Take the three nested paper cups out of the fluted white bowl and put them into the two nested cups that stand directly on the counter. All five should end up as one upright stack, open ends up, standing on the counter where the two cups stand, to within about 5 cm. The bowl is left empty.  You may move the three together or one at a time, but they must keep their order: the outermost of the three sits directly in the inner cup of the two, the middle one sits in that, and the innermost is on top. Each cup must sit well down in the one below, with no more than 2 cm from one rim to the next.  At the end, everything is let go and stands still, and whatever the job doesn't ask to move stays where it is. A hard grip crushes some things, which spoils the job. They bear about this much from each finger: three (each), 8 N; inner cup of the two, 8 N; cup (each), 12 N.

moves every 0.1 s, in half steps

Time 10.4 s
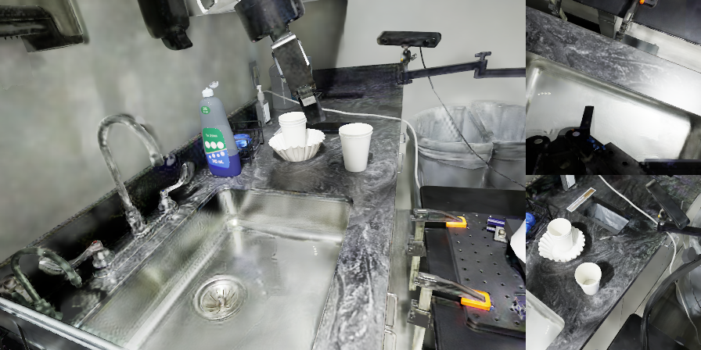C528 R512535349532595496494498400088e607442344

R500500516
R500502530
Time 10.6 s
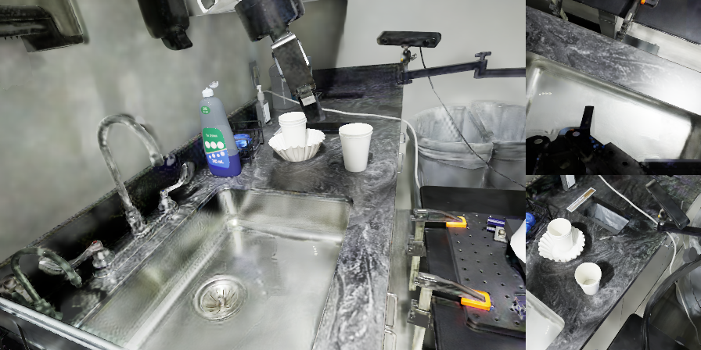C528 R512535351532595496494498400088e607442344

R499504566501500502500
R498506590
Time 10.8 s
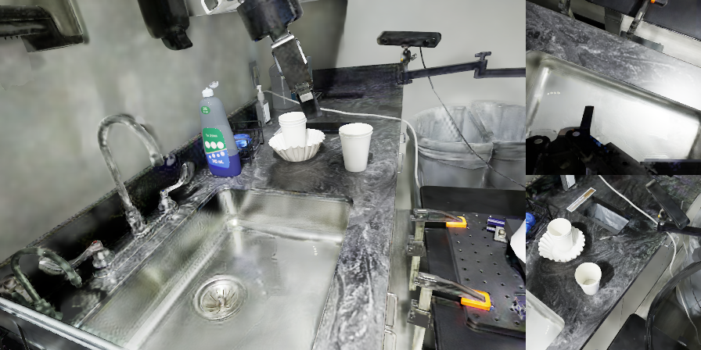C528 R512535358531595497494499400088e606442345

R496506616506502506500
R497508624508502507500
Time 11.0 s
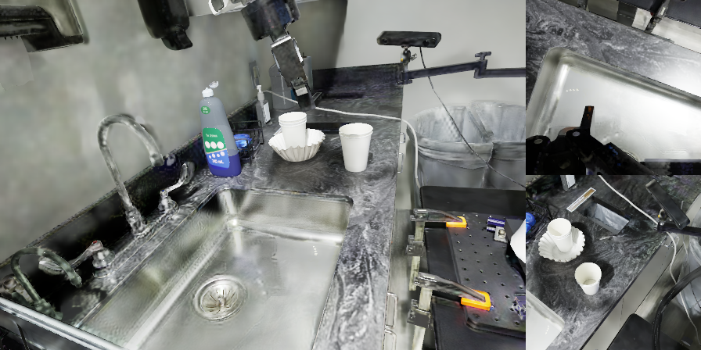C528 R512536371529596498493501400088e606442346

R497508629510502510460
R500512630510504510460
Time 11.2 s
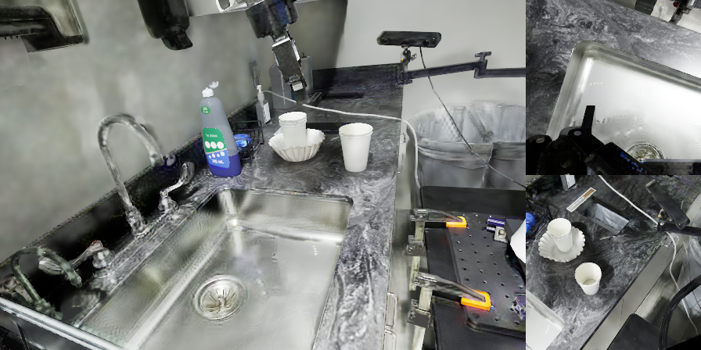C528 R512537384526597501491504400081e606442347

R498514631511504512460
R496514627514504513460
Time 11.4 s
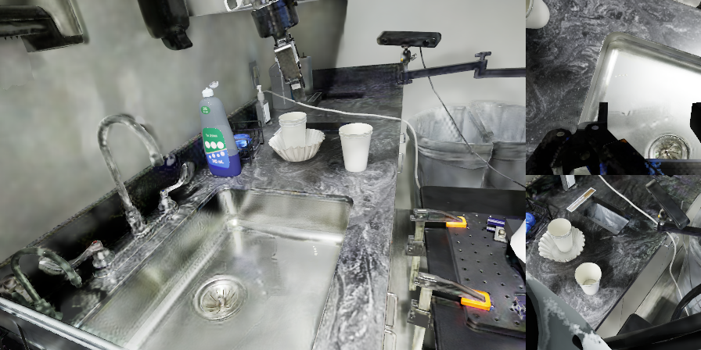C528 R512538394523597504490506401068e605442349

R496514627514504513462
R497516629514504513471
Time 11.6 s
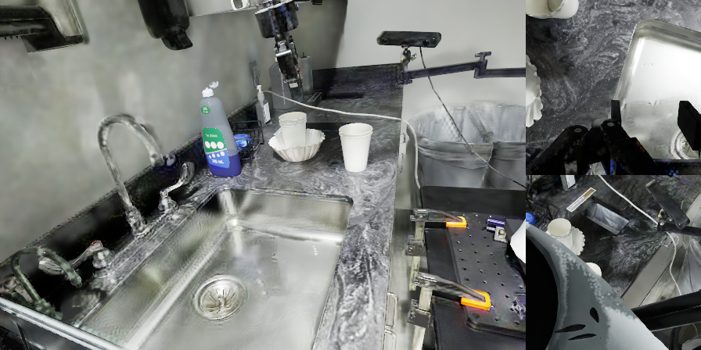C528 R512540411517598510487512402046e603442351

R498518631514504513480
R495520630514504513489
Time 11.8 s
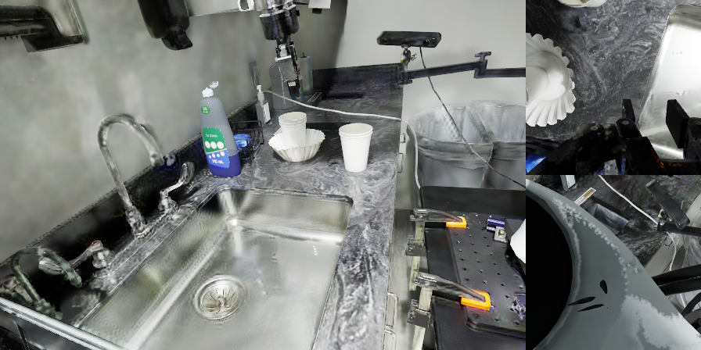C528 R512542425512598514484516403031e601442354

R496522627511504512500
R495524630510502510500
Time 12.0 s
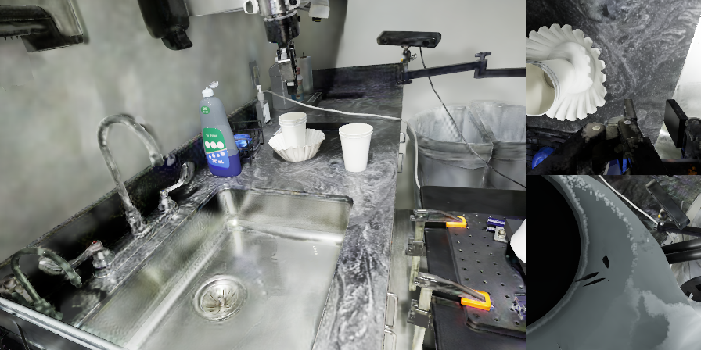C528 R512543435509598517482519403030e599443356

R497528629508502507500
R495532625507502505500
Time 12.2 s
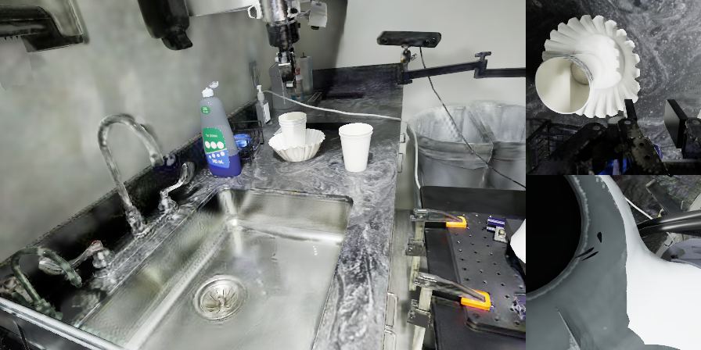C528 R512547452506598521481522404030e593445362

R493540606
R495546591
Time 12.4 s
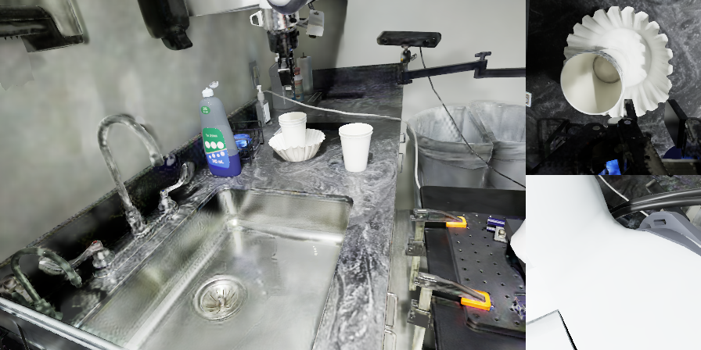C528 R512552462506597522480523405030e587448367

R495540555
R496530530
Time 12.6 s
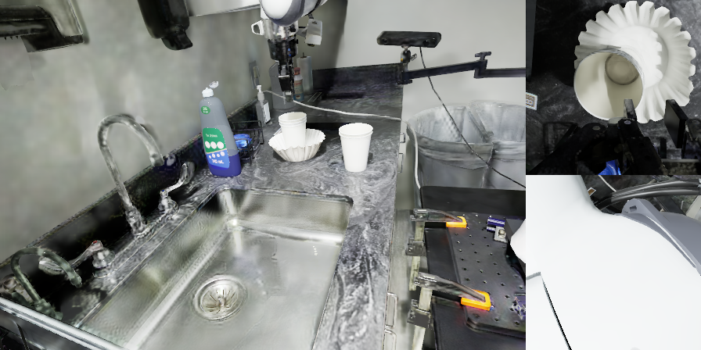C528 R511556468506597522480523405030e584450371

R496512505
hold
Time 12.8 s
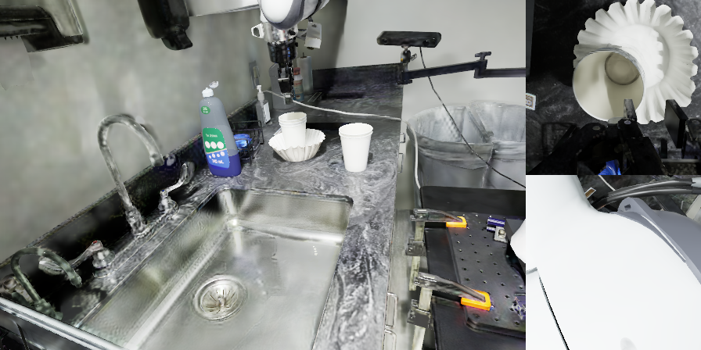C528 R511557468506597522480523405030e583451371

hold
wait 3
R498516501
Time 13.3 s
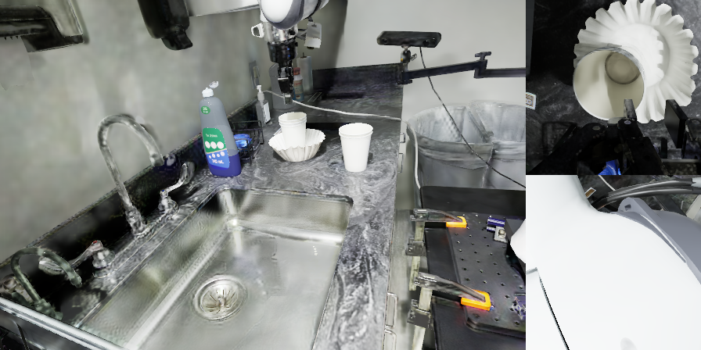C528 R511557468505597522480523405030e583451371

R495534503
R493566508
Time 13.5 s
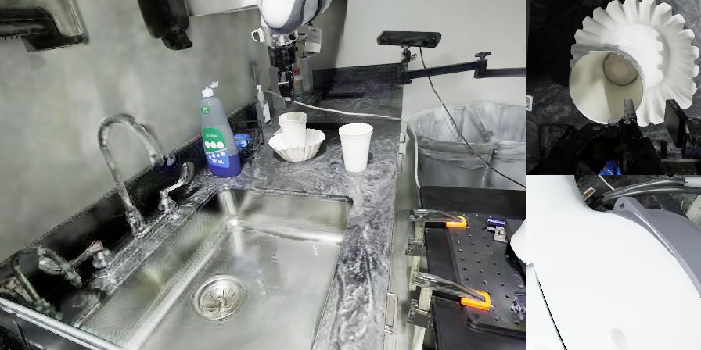C528 R511560468505597522481522405030e582452372

R493584513
R497578511
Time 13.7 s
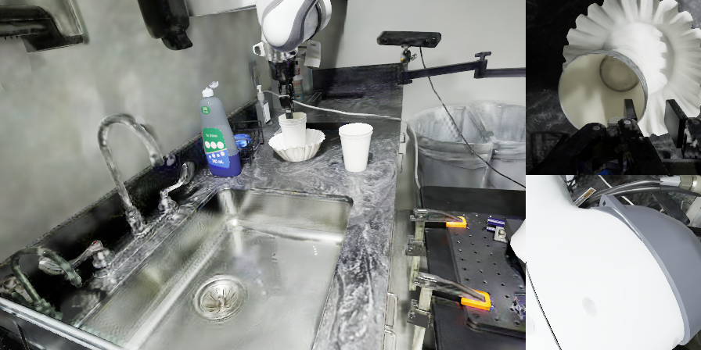C528 R510571469506597522481522405030e578455375

R499560507
R499538503
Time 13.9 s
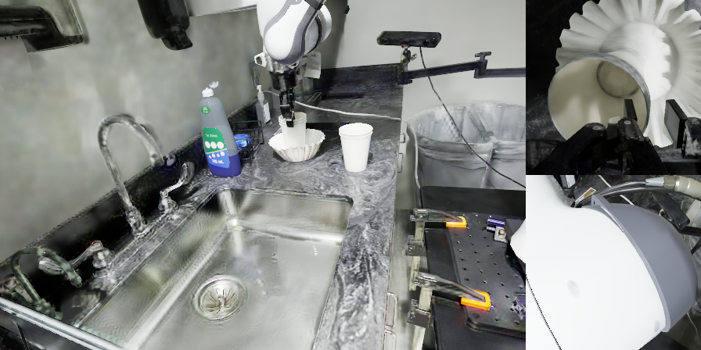C528 R510576470505597522481523405030e576457377

R499530503
R498518496
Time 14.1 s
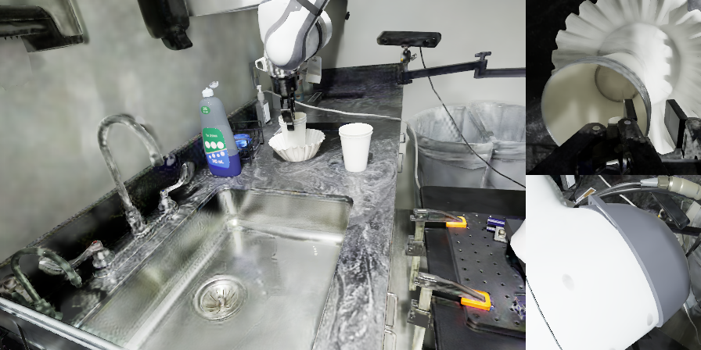C528 R510579470505597522481523405030e575458378

R496508488
R496500488501500502475
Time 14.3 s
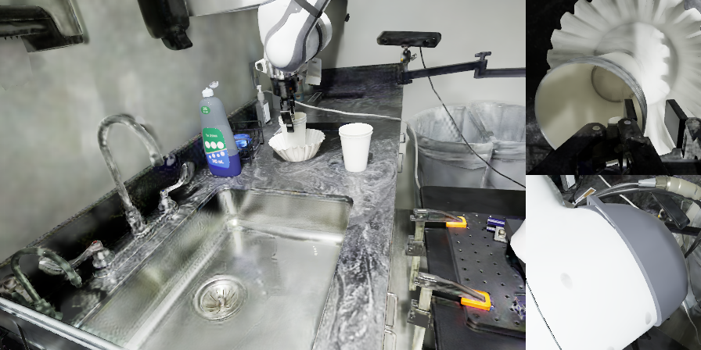C528 R510579469505597522480522405029e575458378

R498500492501500502475
R503502496500500500477
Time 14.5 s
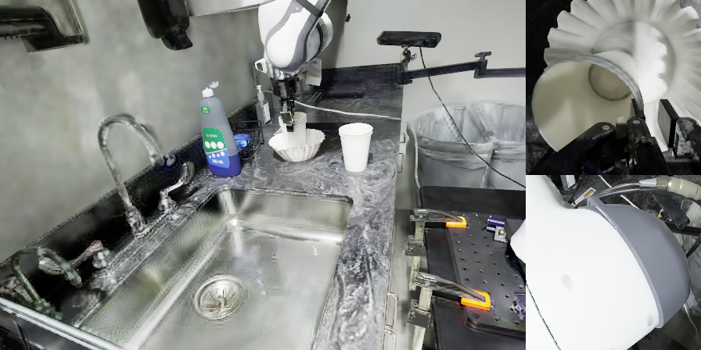C528 R510579469504597522480522405014e575457377

R502502499500500500486
R502500499500500500495
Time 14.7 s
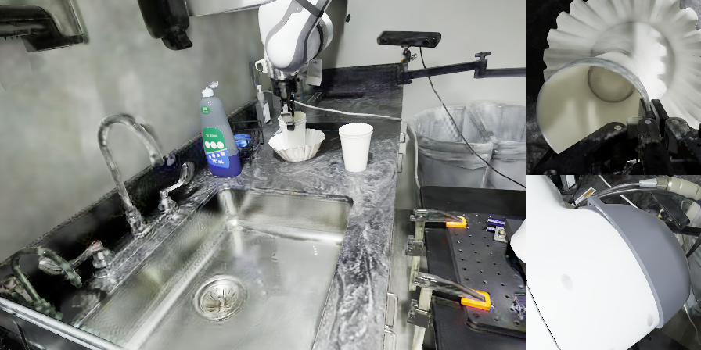C528 R510579469504597522480522405005e575457377

hold
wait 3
R502498508
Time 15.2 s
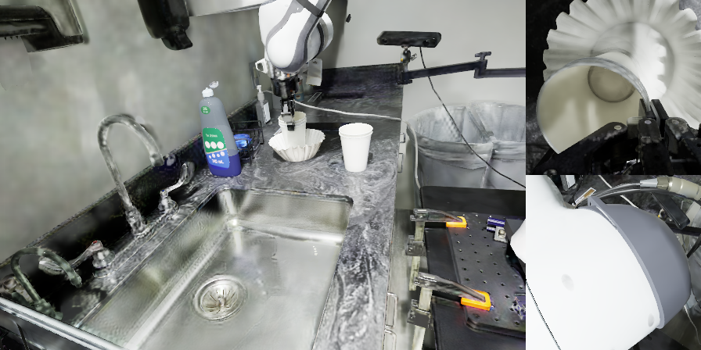C528 R510579469504597522480522405005e575457377

R502496517
R503484519
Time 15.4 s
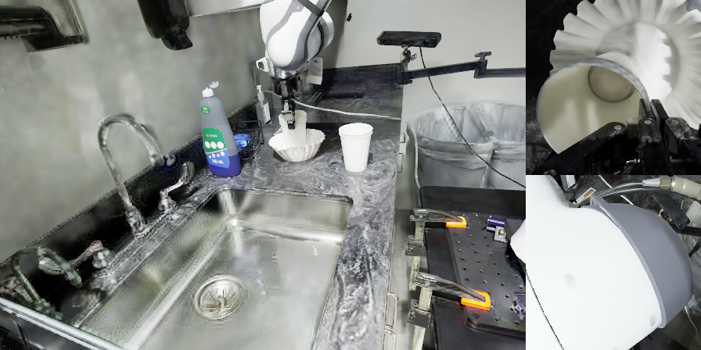C528 R511578471504597522480523405005e575457378

R500478513
R503456501
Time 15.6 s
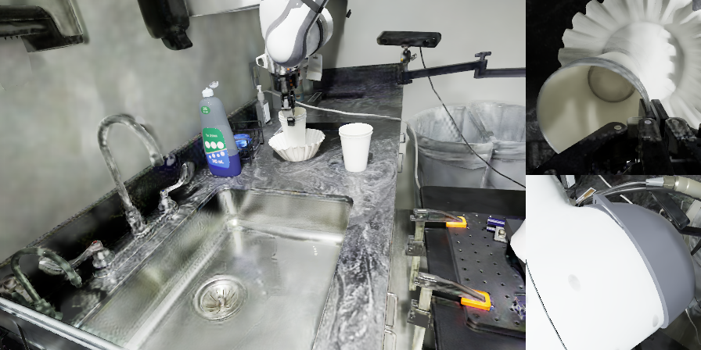C528 R511576472504597522480523405005e576457377

R507438492
R524410473
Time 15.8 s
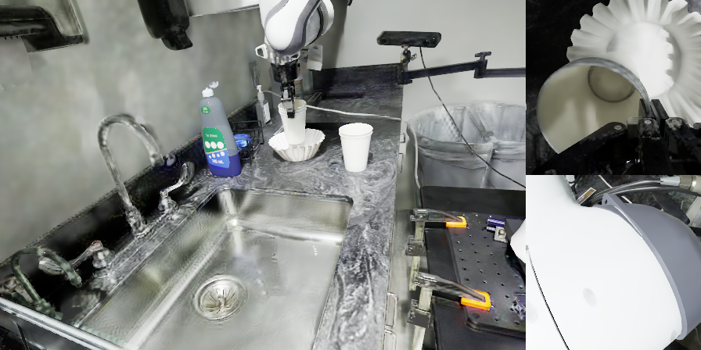C528 R512568471504597522480523405005e580454375

R534396459
R552400440
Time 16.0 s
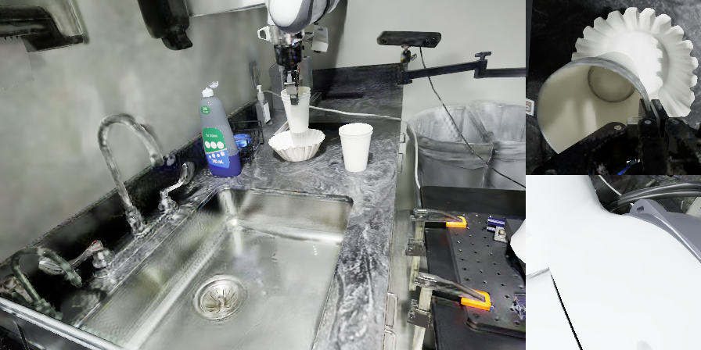C528 R516557466504597522481522404005e587449369

R560412431
R567450425
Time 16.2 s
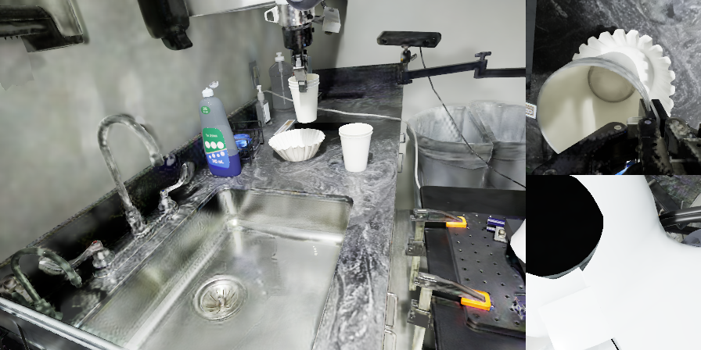C528 R522549459504597522481522404005e596445362

R567470425
R565494426
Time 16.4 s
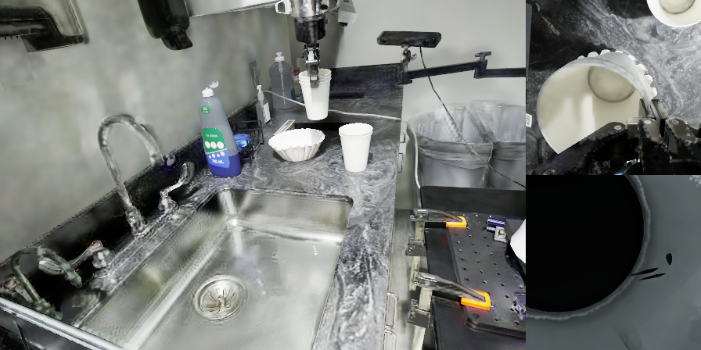C528 R529546451504597522481522404005e605443356

R564500425
R564502425
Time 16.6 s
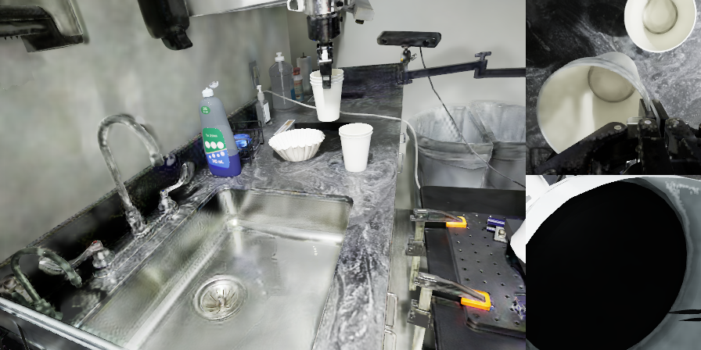C528 R535546443504597522481522404005e613442350

R563500427
R555498438
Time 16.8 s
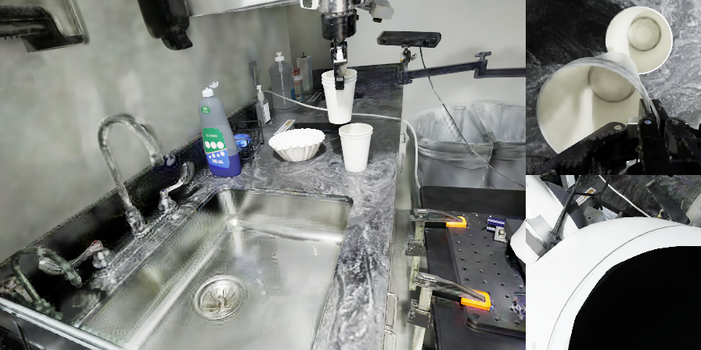C528 R542546436504597522481522404005e621442344

R549500444
R532502462
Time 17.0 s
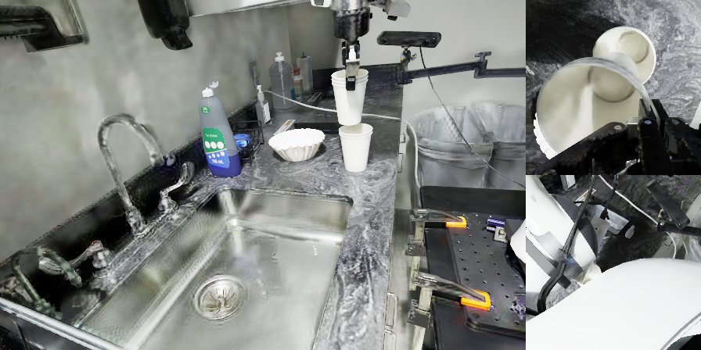C528 R546546431504597522481522404005e626443340

R522502474
R509500491
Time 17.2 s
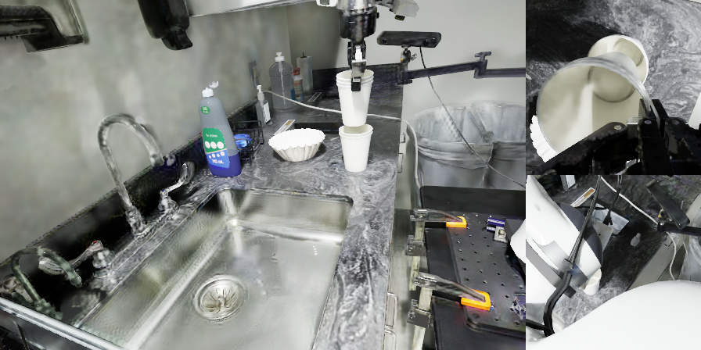C528 R548546429504597522481523405005e629444338

R504500498
hold
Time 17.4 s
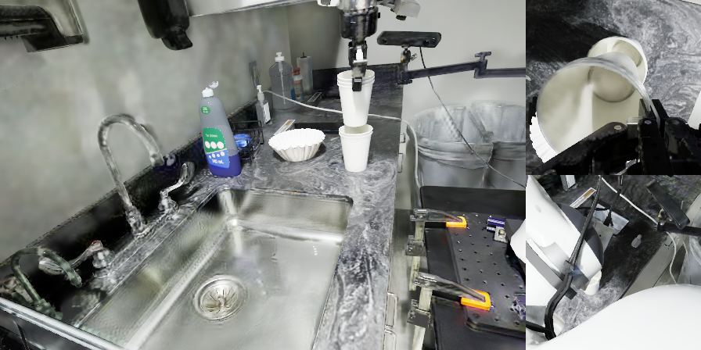C528 R548546429504597522481523405005e629444338

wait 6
R501514502
R501526502
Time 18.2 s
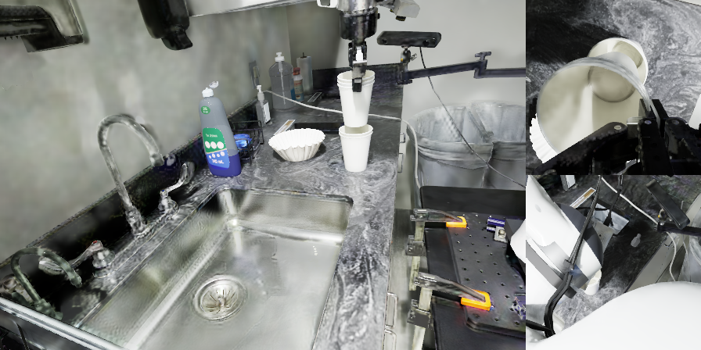C528 R548547429505597522480522405005e629444338

R502554504
R502572504
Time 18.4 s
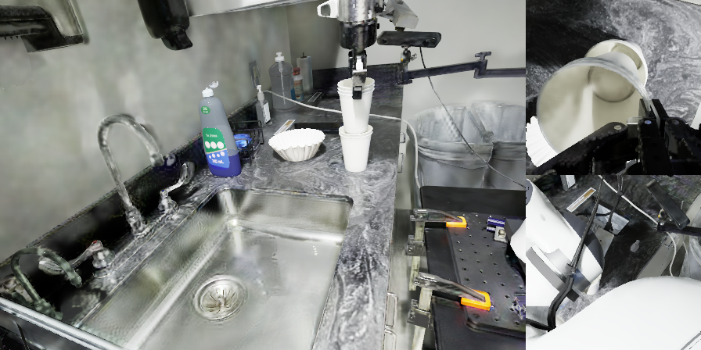C528 R549554429505597522480522404005e626443340

R501582502
R499580503
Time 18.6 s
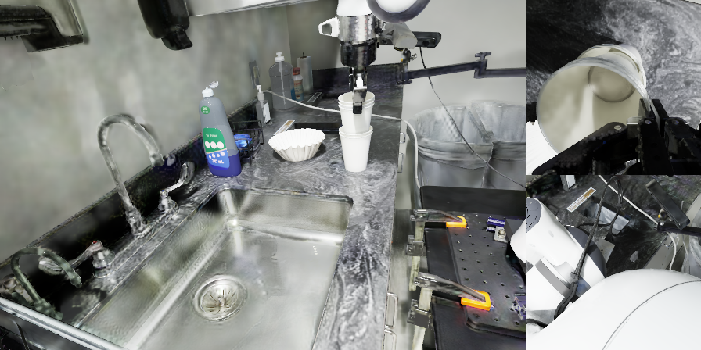C528 R549560429505598522480522404005e623442342

R499566503
R501558502
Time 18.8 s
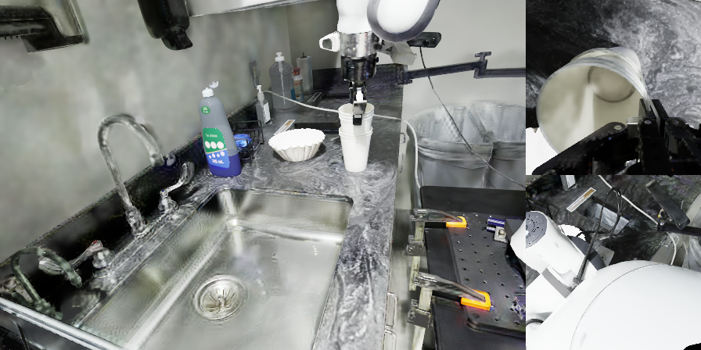C528 R549569429505597522481522404005e617442347

R500540500
R500528500
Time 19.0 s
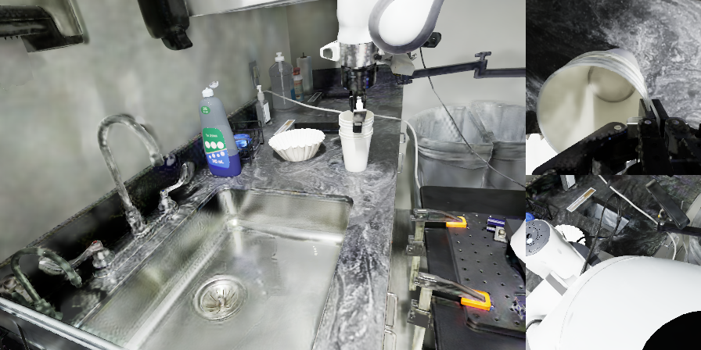C528 R549572429505597522481522404005e615442348

R501512502
R501504502
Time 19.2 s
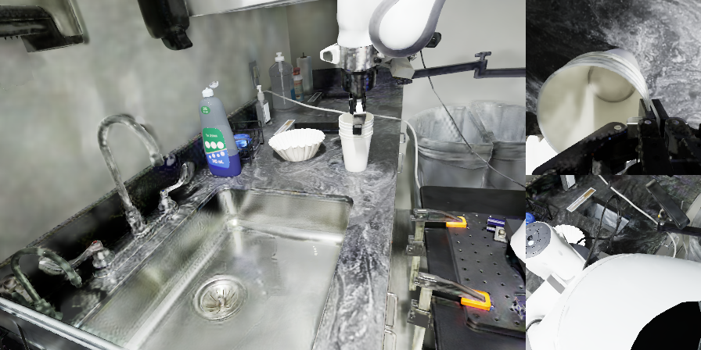C528 R549574429505597522480522405005e614442349

hold
hold
hold
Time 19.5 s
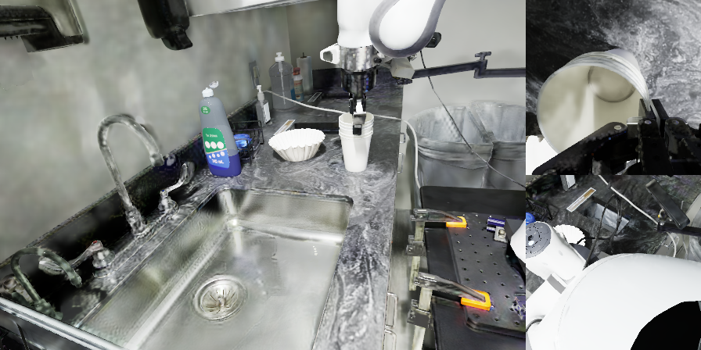C528 R549574429505597522480522405005e614442349

R501498502500500500526
R501498502500500500526
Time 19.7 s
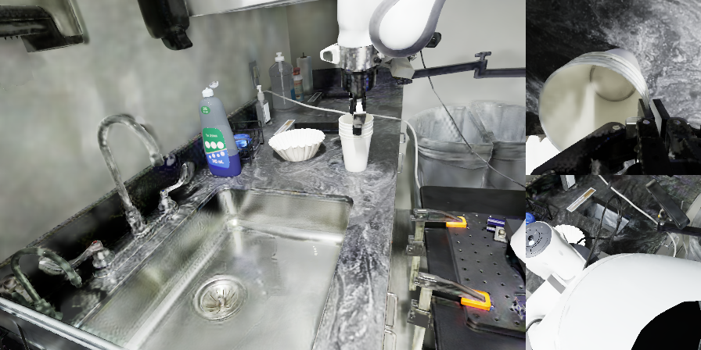C528 R549574429505597522480522405011e614442349

R503488505500500500524
R503476510500500500515
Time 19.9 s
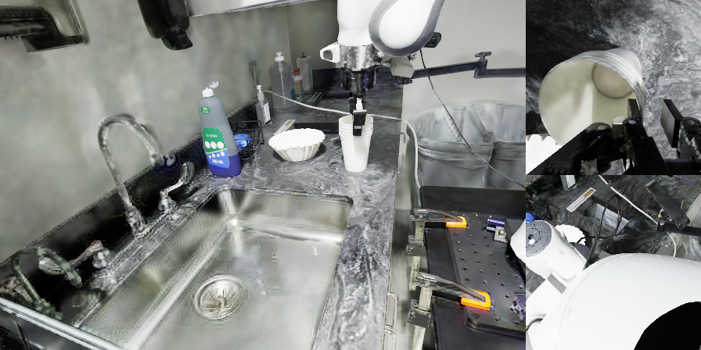C528 R549573430504597522480523405024e614442349

R503446501500500500540
R498426488500500500540
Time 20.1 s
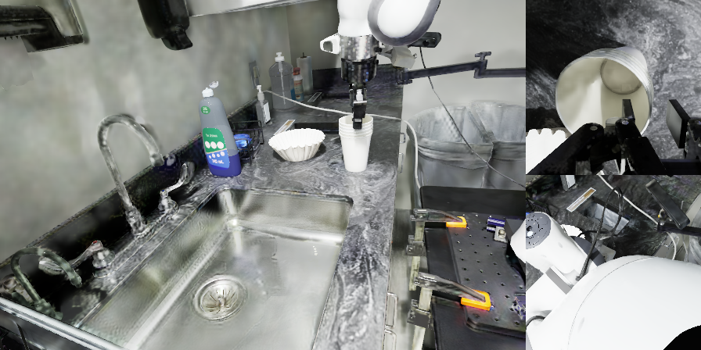C528 R549567431504597523480523405037e619442346

R494418472497500499540
R493424465497500499540
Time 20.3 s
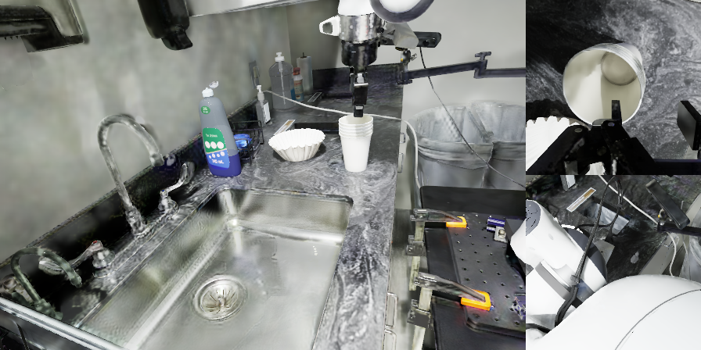C528 R548558428504597523480523405054e625443341

R494448472497500499538
R496466480500500500530
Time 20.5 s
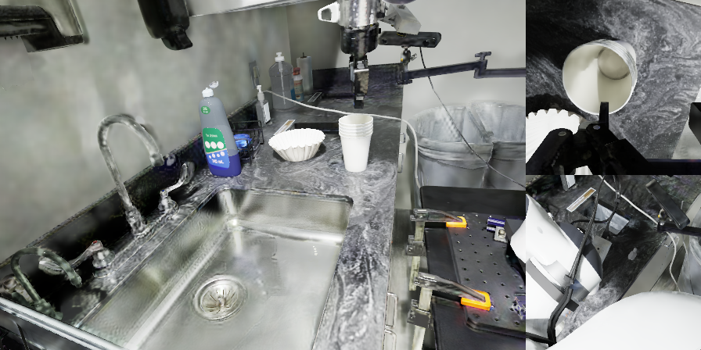C528 R548553425505597522481523405070e628444338

R499488489500502500522
R497498495500500500513
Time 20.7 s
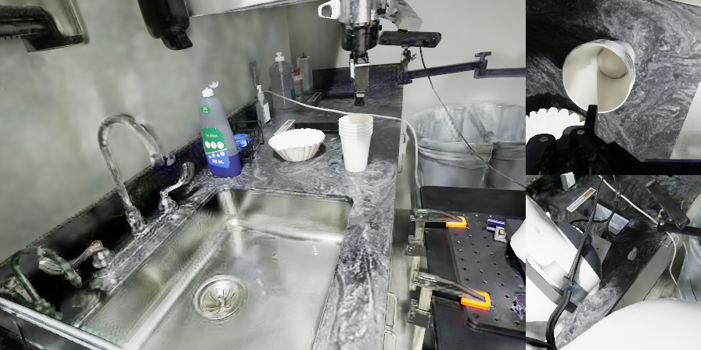C528 R548552425505597523480523405086e629444337

R498502496497500499505
hold
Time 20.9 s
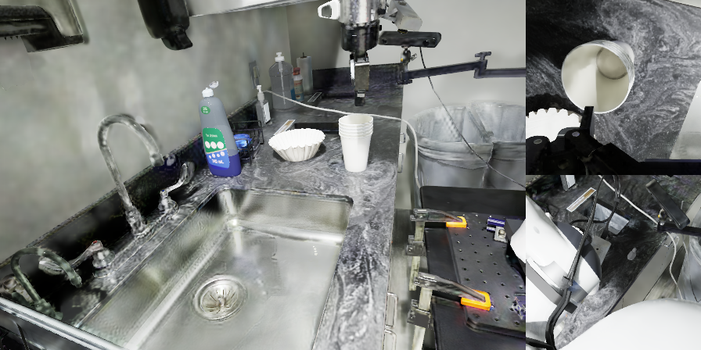C528 R548552425505597522480523405088e629444337

hold
hold
